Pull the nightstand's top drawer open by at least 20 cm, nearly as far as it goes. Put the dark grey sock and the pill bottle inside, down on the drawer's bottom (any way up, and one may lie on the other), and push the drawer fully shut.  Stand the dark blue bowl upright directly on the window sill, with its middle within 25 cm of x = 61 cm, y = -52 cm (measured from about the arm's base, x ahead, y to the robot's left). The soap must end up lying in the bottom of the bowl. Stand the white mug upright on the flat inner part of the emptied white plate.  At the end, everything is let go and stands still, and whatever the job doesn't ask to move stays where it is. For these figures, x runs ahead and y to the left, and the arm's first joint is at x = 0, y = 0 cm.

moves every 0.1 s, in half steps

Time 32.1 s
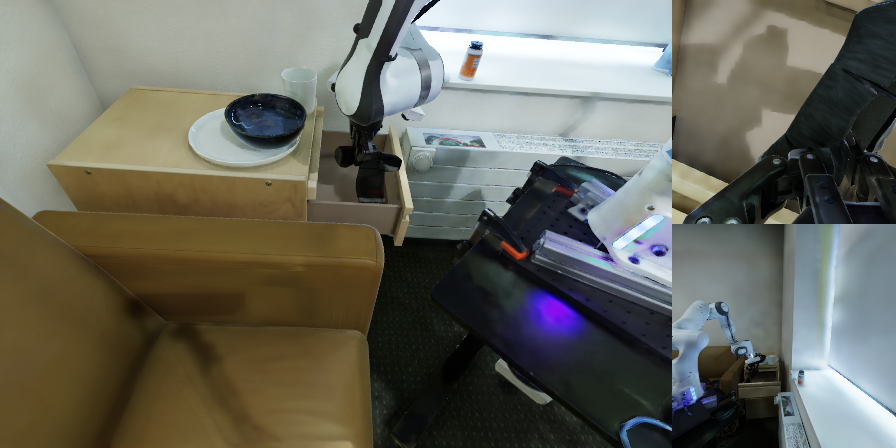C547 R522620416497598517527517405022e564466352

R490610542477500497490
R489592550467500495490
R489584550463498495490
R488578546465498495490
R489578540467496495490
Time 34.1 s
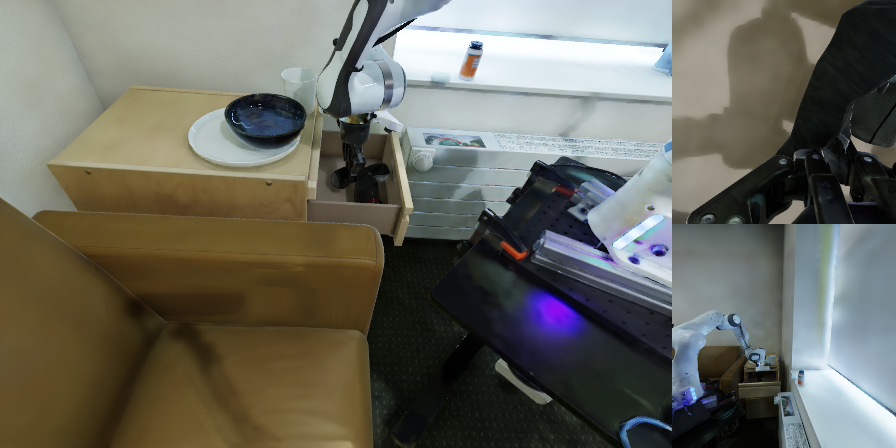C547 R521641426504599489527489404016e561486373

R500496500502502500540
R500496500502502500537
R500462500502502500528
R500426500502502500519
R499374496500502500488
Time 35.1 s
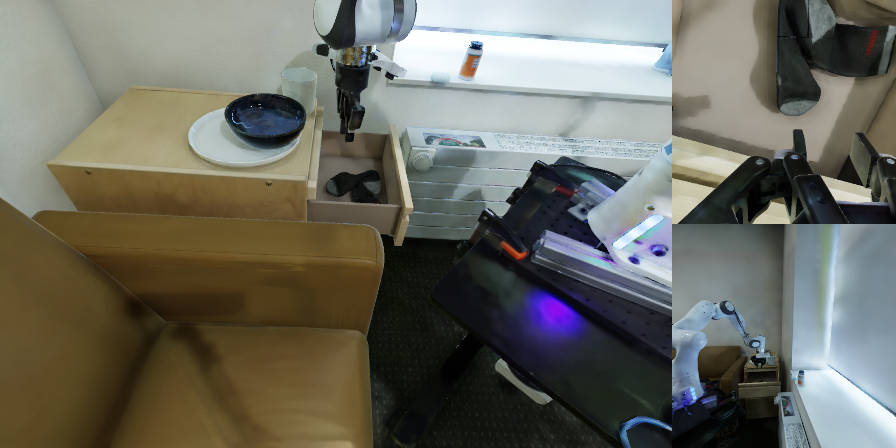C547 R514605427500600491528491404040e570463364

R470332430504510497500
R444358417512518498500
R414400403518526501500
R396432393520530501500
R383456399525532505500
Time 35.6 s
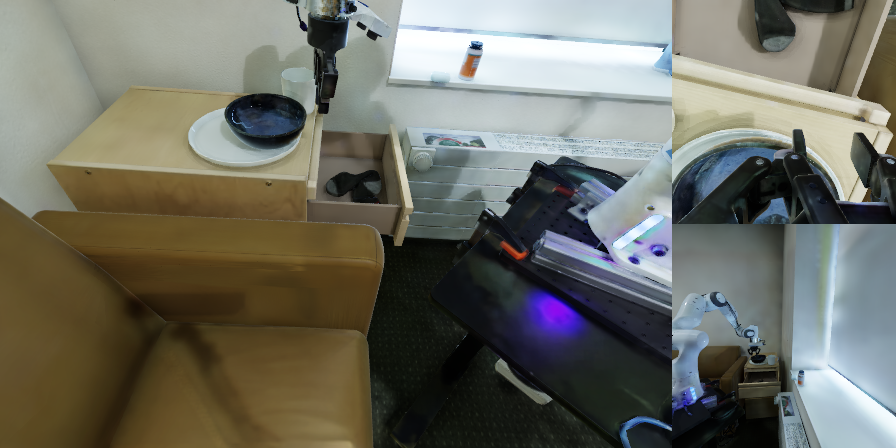C547 R497583410496600498517498401040e576451352

R374466411529532504500
R377470428529532506500
R379474442529530506500
R398482464525526505500
R412488478523522503500
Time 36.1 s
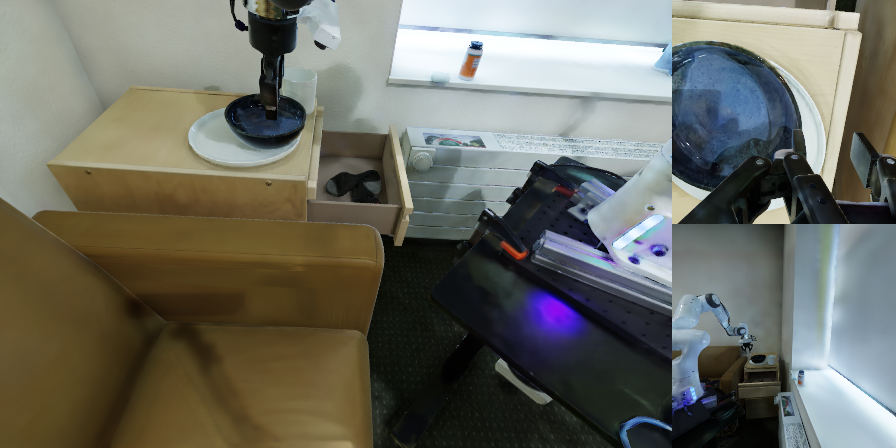C547 R475577392491599511500511401040e572454339

R443496500518516499500
R469500512514510498500
R489500520512506496500
R499498520509504495500
R500496516507504495500
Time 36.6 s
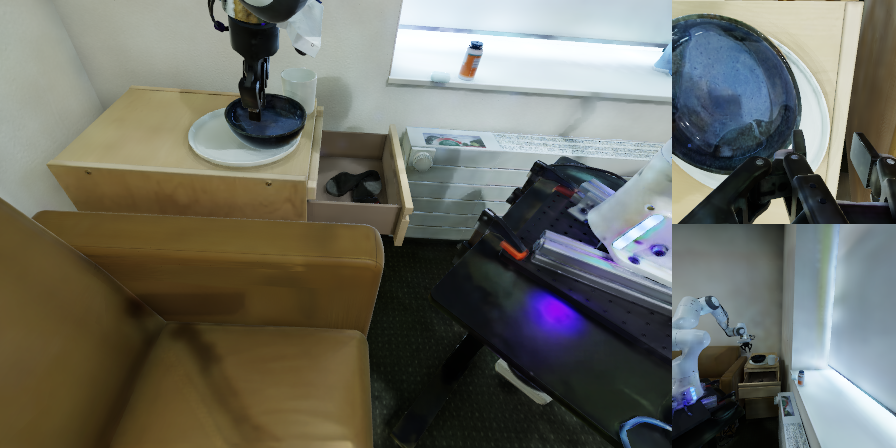C547 R469577392490598515496515401040e569457337

R500496512507504495500
R501498506505504495500
hold
hold
hold
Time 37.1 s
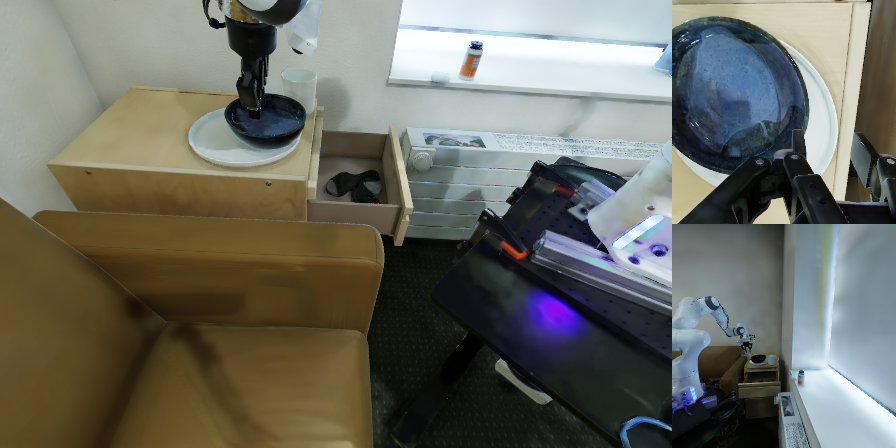C547 R469576393492598518495518402040e569458336

hold
hold
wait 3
R497530506502498498500
R492558515503498494500
R487588524507496489500
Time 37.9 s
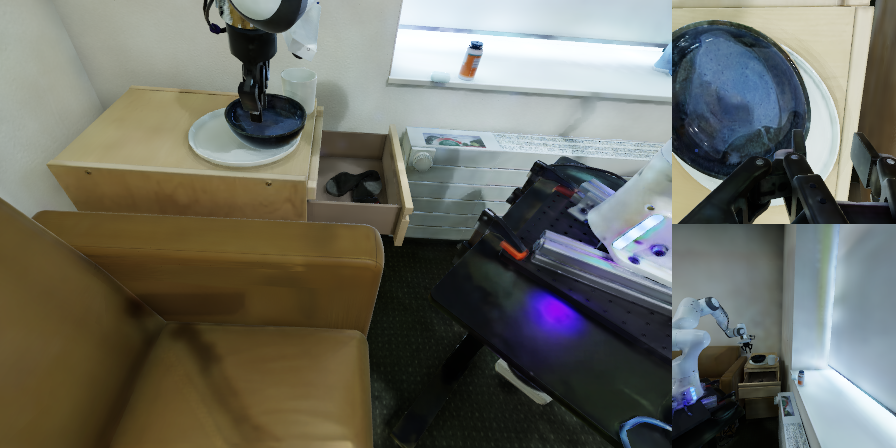C547 R469580394494598520495519402040e567460336

R480608531508496487500
R480602529507496489500
R479590525503496492500
R482566519
R484548514500498498500
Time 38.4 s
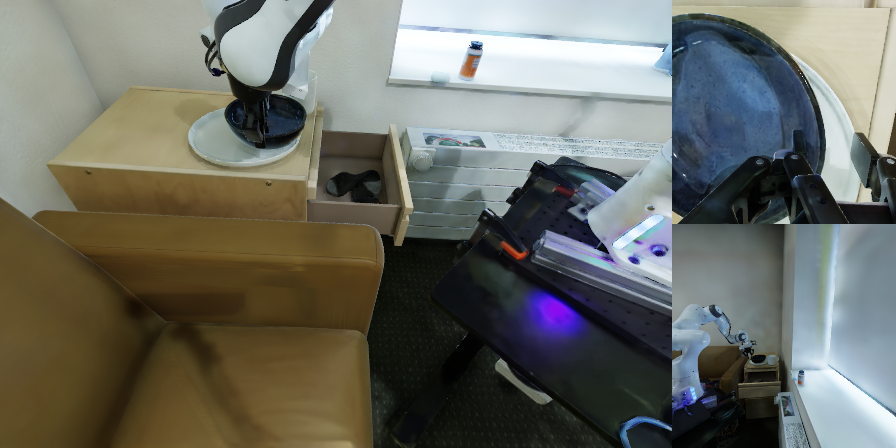C547 R469596398501597524499524403040e559472337

R487526508
R488514504
R490506499496500501461
R494504499496500501461
R496504499496500501463
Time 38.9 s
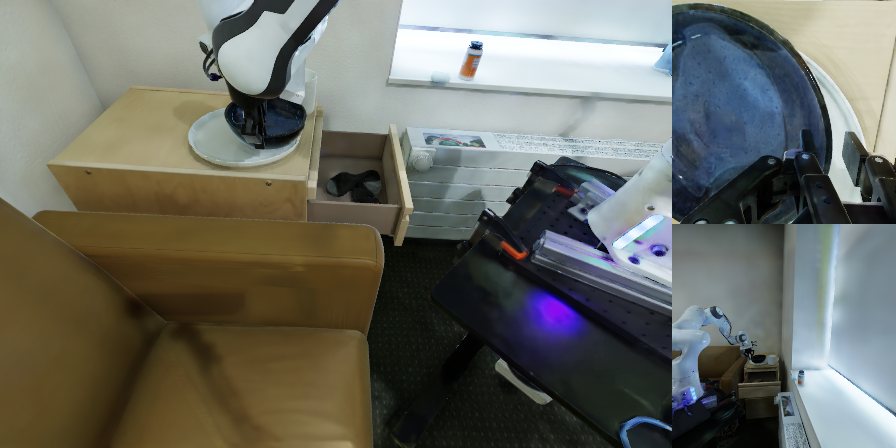C547 R467598399501597525500525403023e558475337

R496506499496500501473
R498506498496500501482
R497506494496500501491
R499508494498500500491
R501508494498500500491
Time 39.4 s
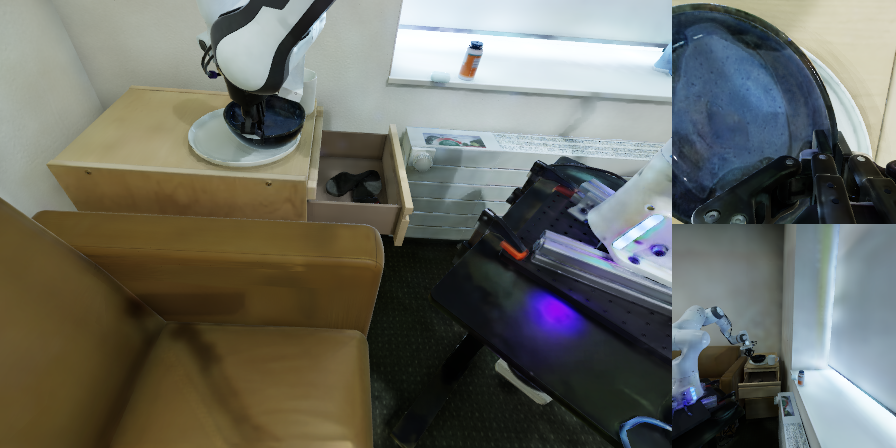C547 R467598400501597524499524403009e558475339

R501474494
R501442494
R503414492
R503392492
R503404495
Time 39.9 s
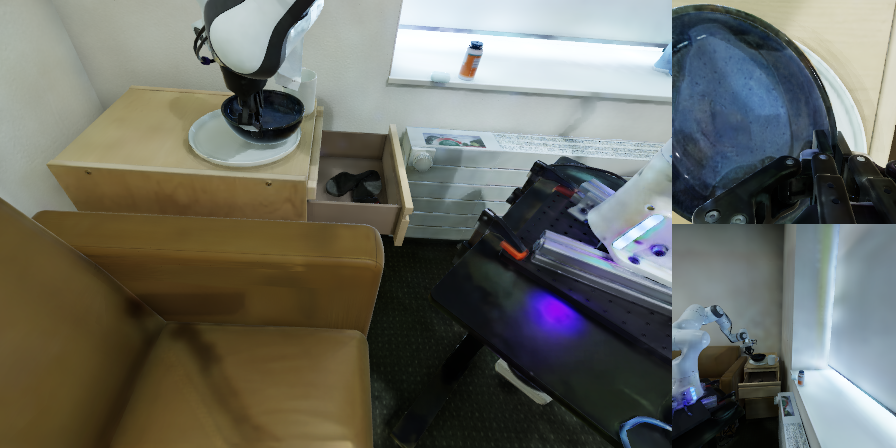C547 R466591399502597523499523403009e559472339

R504424497
R508448501
R510466503
R513472504
R511470505
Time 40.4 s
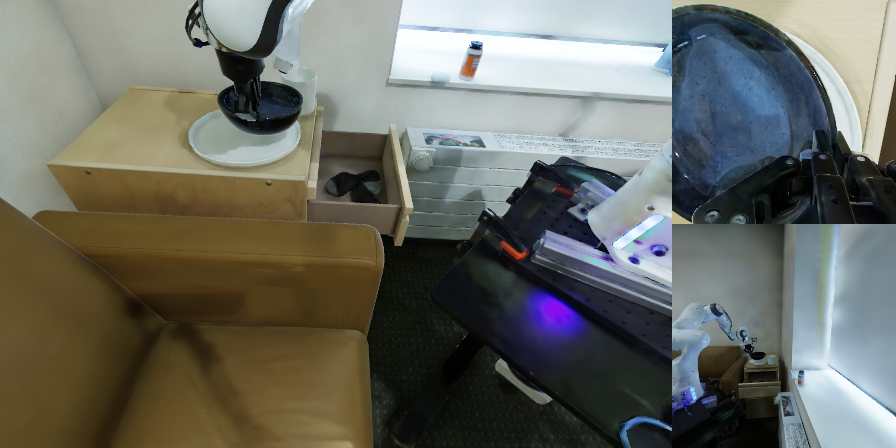C547 R466587399502597522499522403009e561469339

R511470505
R508474501
R506482499
R504494497
hold
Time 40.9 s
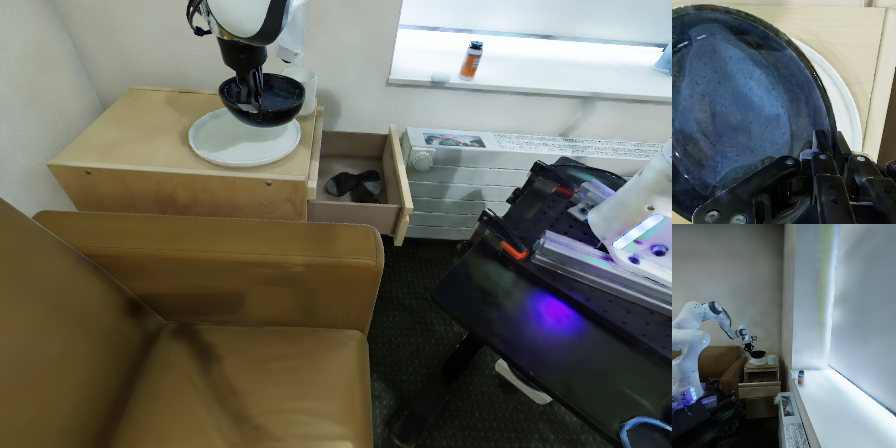C547 R467583399501597523499523403009e563466338

R498506502
R496504503
R495502505
R493502505
R492502503
R492502503
R492502503
R492502503
R494502503
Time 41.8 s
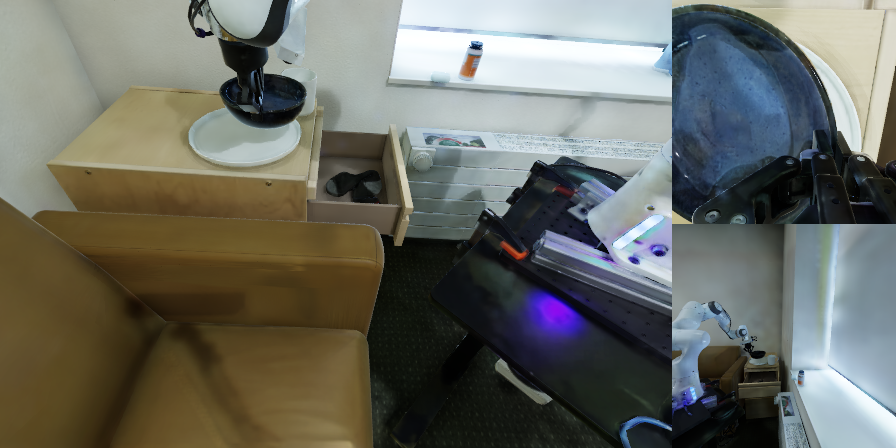C547 R468583399501597523499523403009e563466338

R494504503
R494504503
R496504503
R522486513
R548468526
R589440542500504500492
R626418547
R656404547494504501492
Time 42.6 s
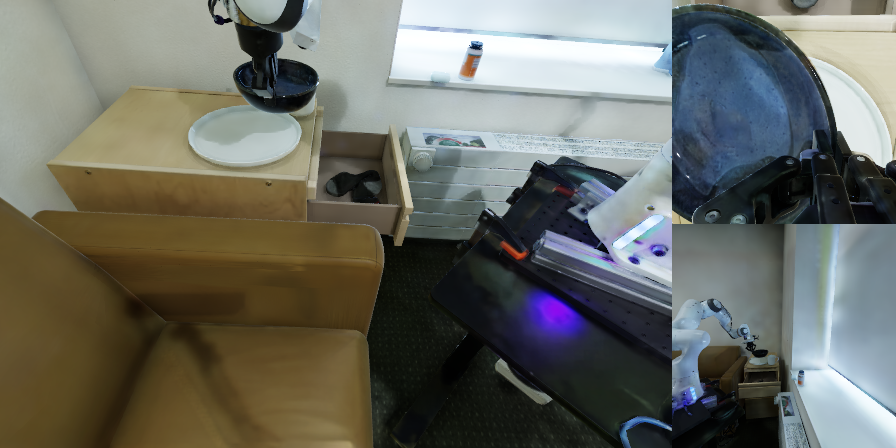C547 R476577409502596527496527404009e567460340

R673404538492504501492
R684420531490500501492
R689436526490498501492
R689454524488496502492
R687464524488496502492
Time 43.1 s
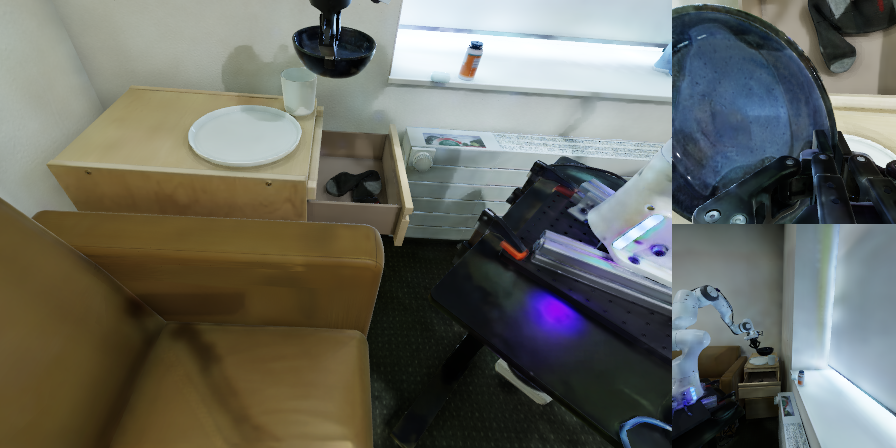C547 R506564424505596528491528405009e585443344

R681470525488494504492
R675470526489494506492
R671470524489494506492
R665470527489494508492
R660470532487494510492
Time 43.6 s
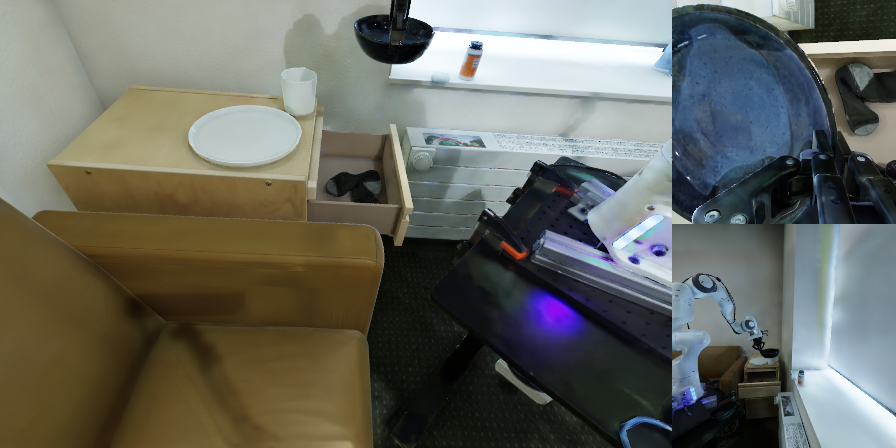C547 R539559437508596528491529405009e606433351

R655472537490496512492
R650474546490496512492
R644474550490496512492
R638476559491494511492
R633478568493494511492
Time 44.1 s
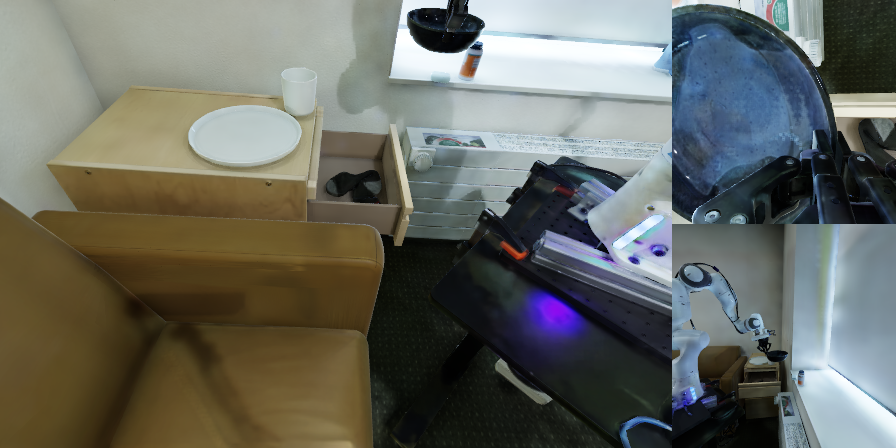C547 R567556449508596525487526404009e625430357

R628482577495494509492
R625486583495496509492
R606490580497496506492
R588488579497496506492
R562490568
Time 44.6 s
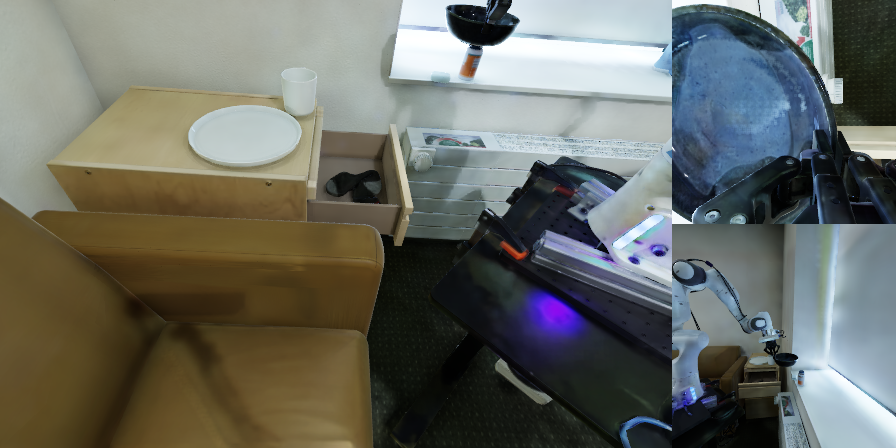C547 R593555464505597522485523404009e632430359

R543492563
R548494570504496499492
R560496582
R585498605504500497492
R602500623
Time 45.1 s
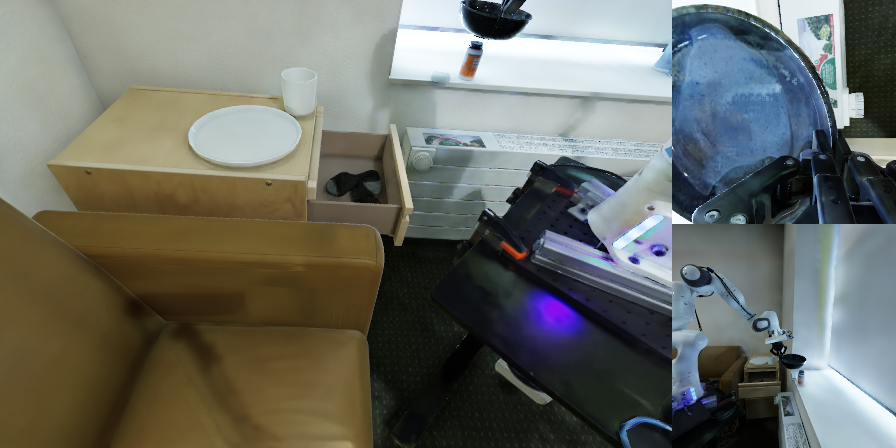C547 R608554478503597523483523404009e618432363

R612504634501500496492
R614506637
R610512638498500498492
R607514641
R589552627499498504492
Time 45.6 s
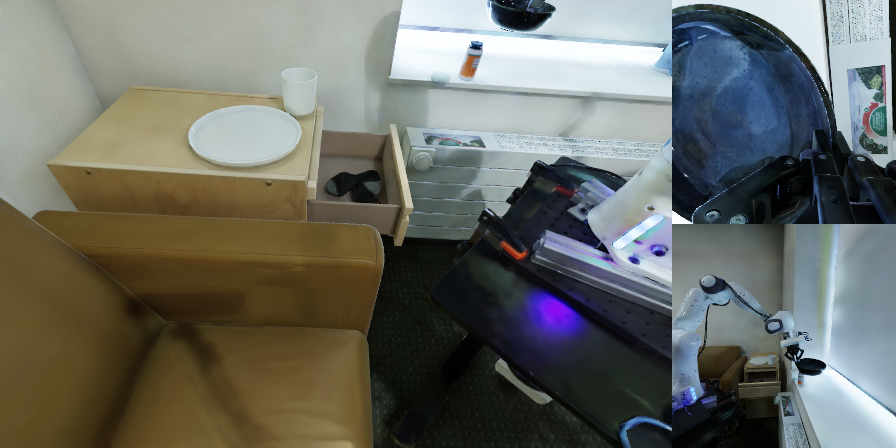C547 R633555501508597523480525405009e609442380

R573588615499498504492
R537626580499496506492
R509648551497496506492
R491638534501496506492
R484616527503496506492
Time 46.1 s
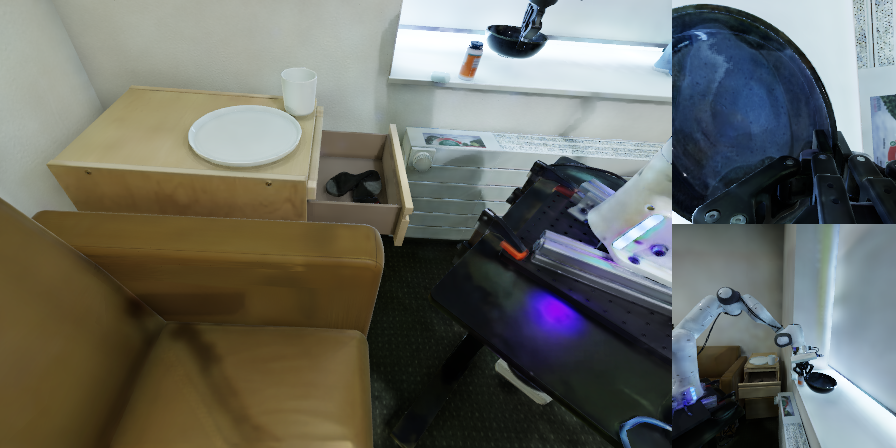C547 R642575510508598520479521405009e609456397

R485580524505496505492
R487552524507496507492
R491536521507496507492
R493530519507496509492
R494520517505496507492
